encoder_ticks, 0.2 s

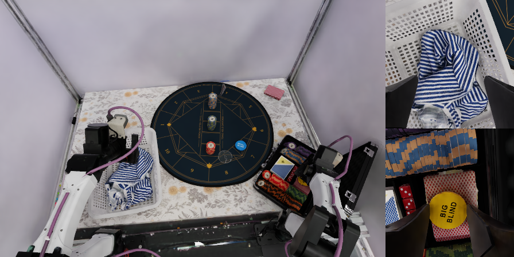R joints -35 63 28 -24 9 15, 185 -452 41, 35 -42 -83, -79 -62 -2, 49. L joints -9 67 58 -37 7 4, 306 245 185, 67 -22 -71, -28 -96 3, 88. Camera -101 15 930, 54 -3 -84, -9 -100 -2
1655,2760,2368,1780,2147,2222,49,1948,2810,2709,1624,2130,2097,88

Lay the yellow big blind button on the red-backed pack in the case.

1657,2761,2369,1779,2155,2226,37,1948,2810,2709,1624,2130,2097,88
